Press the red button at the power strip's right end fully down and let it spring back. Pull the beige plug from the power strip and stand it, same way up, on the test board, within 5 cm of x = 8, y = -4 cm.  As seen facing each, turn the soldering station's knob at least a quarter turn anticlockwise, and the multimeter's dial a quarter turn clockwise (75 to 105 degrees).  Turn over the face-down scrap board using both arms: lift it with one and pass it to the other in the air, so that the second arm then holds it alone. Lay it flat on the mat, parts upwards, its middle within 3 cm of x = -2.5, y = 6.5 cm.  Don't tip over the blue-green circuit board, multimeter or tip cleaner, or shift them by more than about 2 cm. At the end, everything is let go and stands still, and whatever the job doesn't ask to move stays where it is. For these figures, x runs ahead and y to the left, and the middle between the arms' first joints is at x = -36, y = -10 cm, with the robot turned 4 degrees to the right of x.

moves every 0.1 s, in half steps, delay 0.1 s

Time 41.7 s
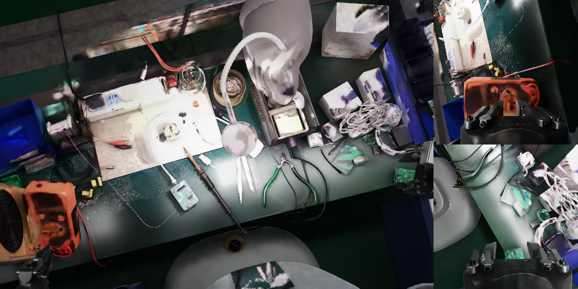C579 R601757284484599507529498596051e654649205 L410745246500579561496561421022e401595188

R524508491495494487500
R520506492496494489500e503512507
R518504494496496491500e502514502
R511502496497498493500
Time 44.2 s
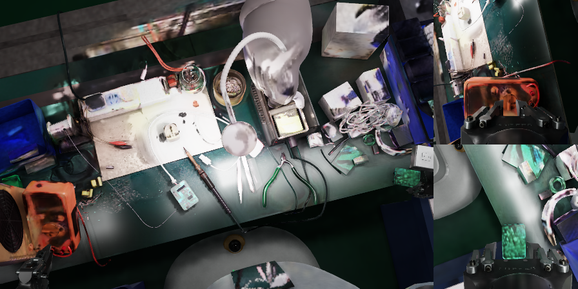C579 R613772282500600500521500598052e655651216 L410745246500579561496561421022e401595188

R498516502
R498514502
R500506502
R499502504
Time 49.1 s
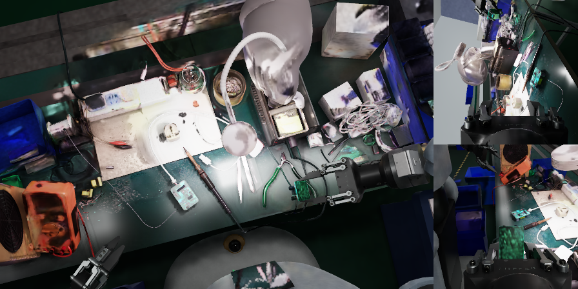C579 R539740273418555485483502599040e655655226 L451739249560527576496595469060e383631181

R458498487498494510490 L530498511511508494500
R460502485496496509490 L532498511511508494505
R442498486495496513490 L547496512516514491505
R431498477495490515490 L560494517519516488500
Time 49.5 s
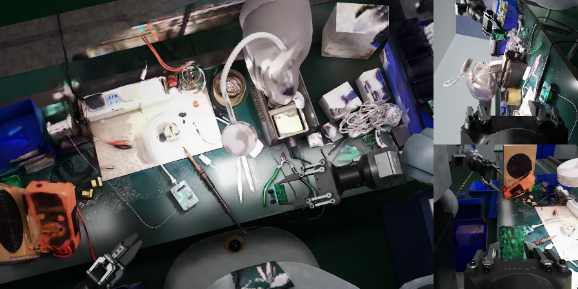C579 R527738271413546481480502598040e653652242 L460738251568516572499598478065e382641180

R459500483496494509490 L532498511512508492500
R460502485496496509490 L532498511512508492500
R442498486495494515490 L547498512514514491500
R431498477494490517490 L558494516517516489500
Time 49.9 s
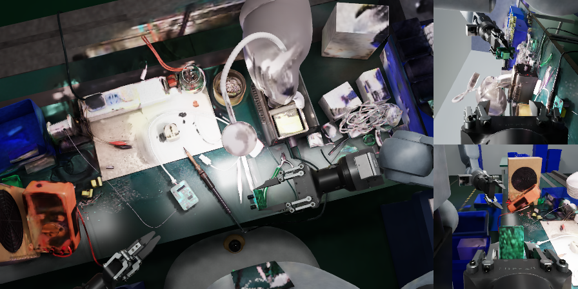C579 R518738268410538478477502597040e648649258 L468738252573507568503599486067e381651179

R460502487498496510490 L530498513511508494500
R464502488498496508490 L528500512511506494508
R453496490497496512490 L537500510512510492508
R452496488497494512490 L538496512512510492506
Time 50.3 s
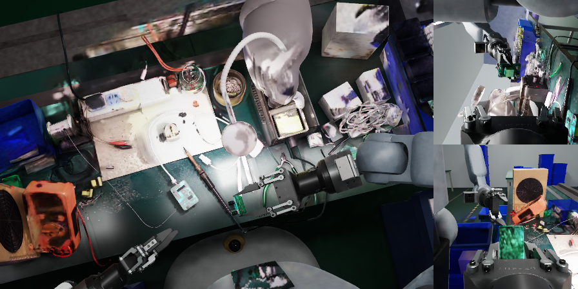C579 R506737265408528472471501596040e638652274 L478737254580495560510599496071e382663179

R463500490498496510490 L526498512509508494500
R471498494498498508490 L521498508509506496500
R477498495497498505490 L519498508507504497500
R480498496 L515498507505504497500
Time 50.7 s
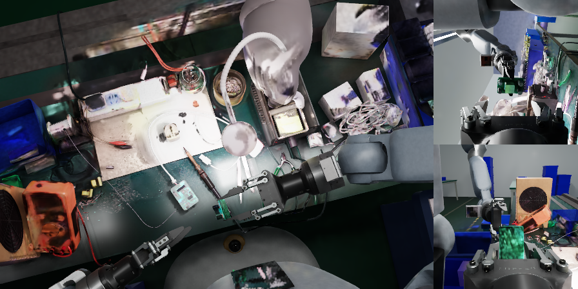C579 R498736263407522469469501595040e632655281 L484736256582488555513599502075e383672179

R482500496499498504490 L513498505505504497500
R484498497 L511500506505502497500
R484500497499498504490 L511498506505502497500
R484498497499498506490 L511498504505504497500
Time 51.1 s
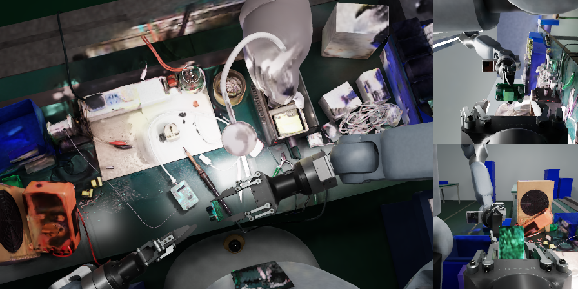C579 R495736263407520468467501595040e629657284 L487736256583485553515599504075e384675180

R486500497 L509498504e506518493
R492500500 L503500505e506512491
hold
hold
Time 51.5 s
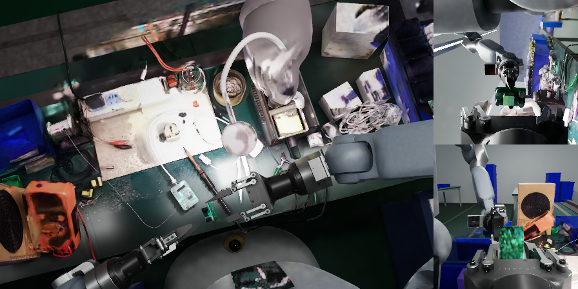C579 R493736262407518467467500594040e627659286 L488736257584483551517598506075e384678179

hold
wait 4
L514498509
L527496518
L521490515
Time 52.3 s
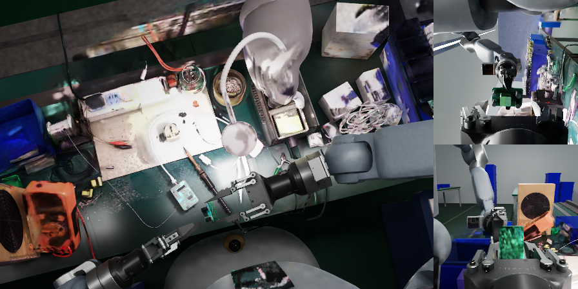C579 R493736262407518467467501594040e627659286 L489737257584484551516599505075e385679179

L517488514
L519492514
L521488515
L516490514
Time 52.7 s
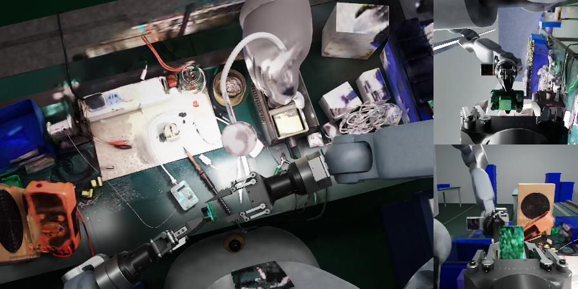C579 R493736262407518467467501594040e627659286 L494736260584484551516599505075e386682180

L508492510
L509492508
L512492509
L514490509
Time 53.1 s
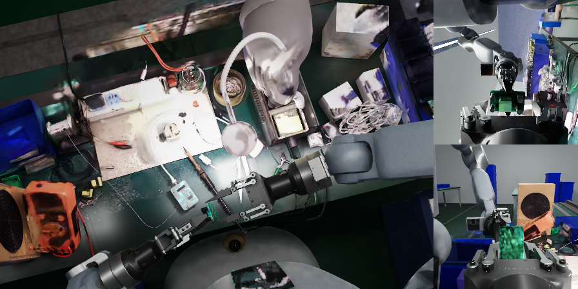C579 R493736262407518467467501594040e627659286 L495736262584484551516599505075e386683180

L514492511
L509494508
L503492505502500498460
L500494502502500498460
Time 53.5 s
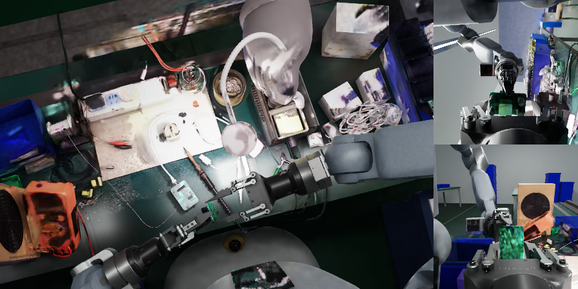C579 R493736262407518467467501594040e627659286 L498735263584483551517599505070e386685180

L500496502502500500460
L502496502500500500460
L500496502500500500460
L500496502502500500460
